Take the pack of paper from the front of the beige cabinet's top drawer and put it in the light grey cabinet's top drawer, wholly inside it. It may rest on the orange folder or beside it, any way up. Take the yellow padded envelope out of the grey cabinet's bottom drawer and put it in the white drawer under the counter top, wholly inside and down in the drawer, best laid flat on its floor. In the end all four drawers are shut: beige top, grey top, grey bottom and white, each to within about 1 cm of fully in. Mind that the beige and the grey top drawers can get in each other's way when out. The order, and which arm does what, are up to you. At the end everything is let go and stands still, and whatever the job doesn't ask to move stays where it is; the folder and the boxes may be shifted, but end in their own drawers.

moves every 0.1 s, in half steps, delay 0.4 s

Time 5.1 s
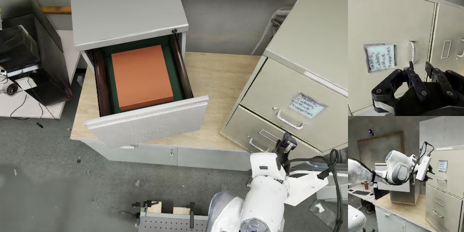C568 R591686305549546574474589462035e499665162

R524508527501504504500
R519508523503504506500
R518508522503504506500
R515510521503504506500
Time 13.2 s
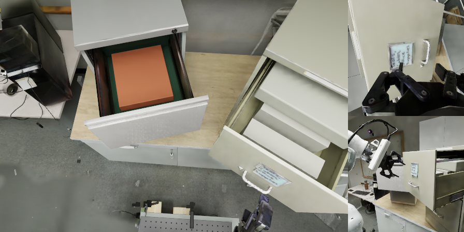C568 R556665255544556570468583454081e476702129

R544358549467508515500
R550382557471508514500
R557408565476508512500
R557428562477508511500
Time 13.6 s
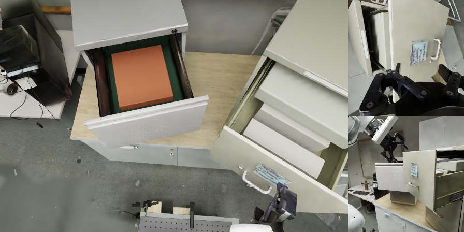C568 R559645259539567563463574444088e484681142

R558456563481508510500
R558472563484506507500
R557486562486506505500
R557504559486508505500
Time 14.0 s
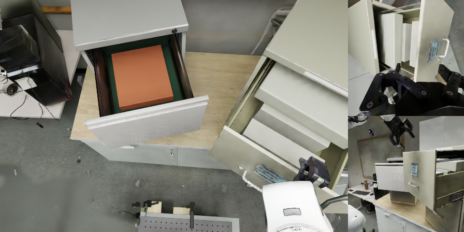C568 R565629269535576555459565437088e491663163

R554516556484508507500
R553524552484508507500
R549538545483508508500
R543542536484508507500
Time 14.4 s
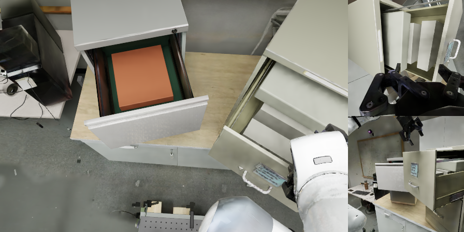C568 R573626281532580551457560433088e496656181

R535542525484508507500
R528538515487506507500
R520524503490506507500
R516520496491506506500
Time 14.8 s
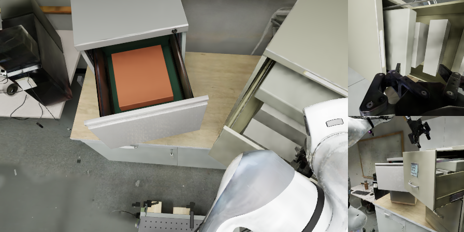C568 R581632292529584546455555430088e499654195

R513518493491506506500
R510518490491506506500
R510518490491506506500
R509518489493506504500
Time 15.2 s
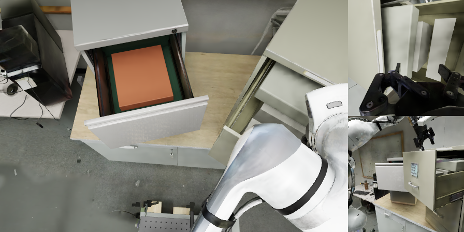C568 R585638298528586543453551428088e500654203

R509516489493506504500
R509516489493506504500
R510516487493506504500
R507512485493506504500
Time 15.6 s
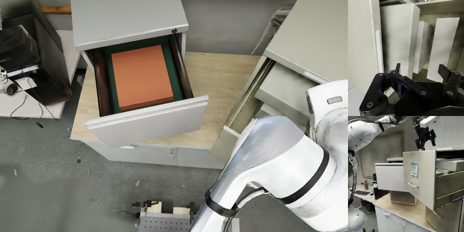C568 R586640300527587541453549427088e500654206

R506506483494506503500
R505502479496506504500
R503502477496506504500
R503502477496506504500
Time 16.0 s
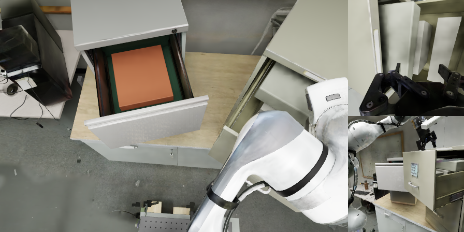C568 R587642302526588540453547426088e501654207

R503502477494506503500
R503502483496506501500
R503502489
R503502492
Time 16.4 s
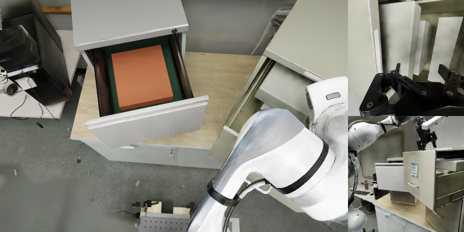C568 R587643302526588539452547426088e501654208

R504502493
R506502494
R504500496
hold
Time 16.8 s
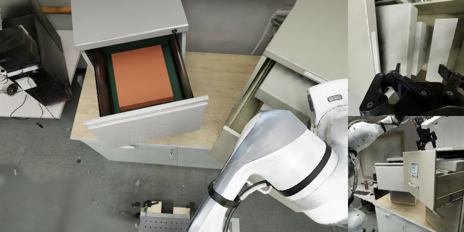C568 R587643300525589538451545425088e501654208

hold
hold
hold
hold
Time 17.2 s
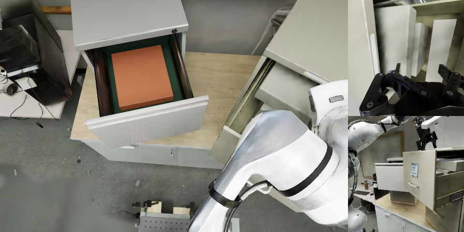C568 R587643299526589537450545426088e501654208

hold
hold
hold
R497524500494500506500
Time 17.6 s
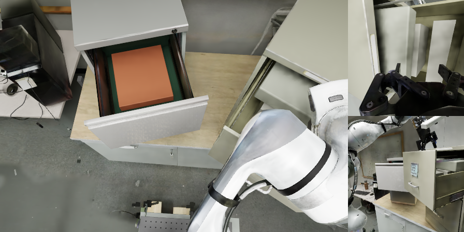C568 R587643299526589537450545426088e501654208

R496546501489500511500
R496566501483500514500
R497578506480500517500
R496580504478498518500
R493578501480496519500
R490570496480496519500
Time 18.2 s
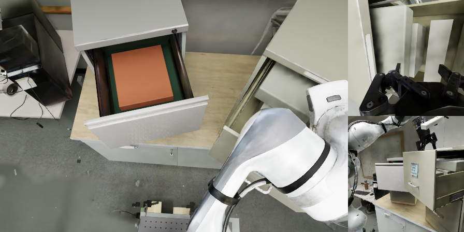C568 R587646298524591533448541425088e501654209

R489564491481494521500
R487560487481494521500
R488558484481494518500
R486558486483494517500
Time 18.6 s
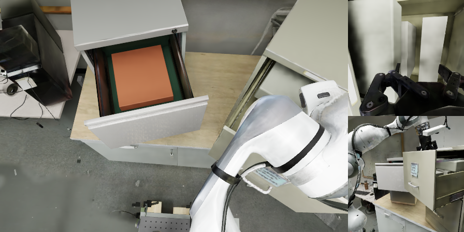C568 R586657298517596520444527421088e501655215

R486556488484494515500
R489548491490494513500
R494546494496494510500
R496542496497494508500
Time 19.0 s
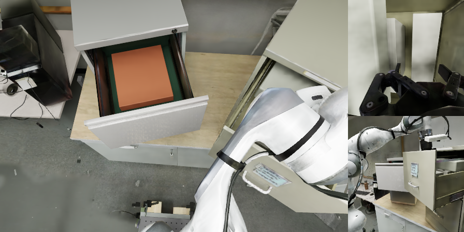C568 R584667294508599508442512419088e502656219

R497540494500494506500
R496530496501494504500
R497526497503494503500
R496524501506494503500
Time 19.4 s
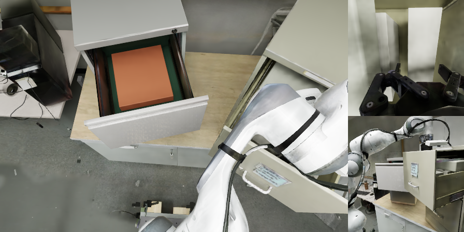C568 R582674293503600501442503419088e502656221

R494524503506494503500
R496526504507494502500
R494526506506494500500
R494522506507494502500
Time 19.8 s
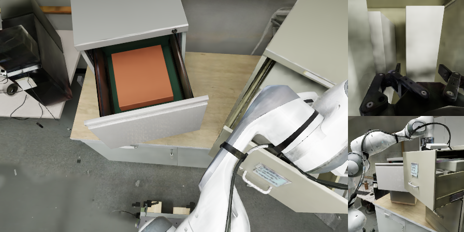C568 R582678292501600498441499419088e502656221

R493516507507494502500
R494512508508494500500
R493508510508494500500
R493506510508494500500
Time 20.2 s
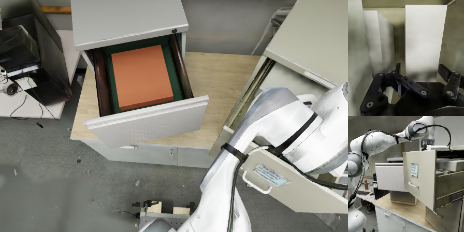C568 R583680291500600497442498419088e502656220

R494506508507496499500
R494506506506496500500
R496506501
R497504500
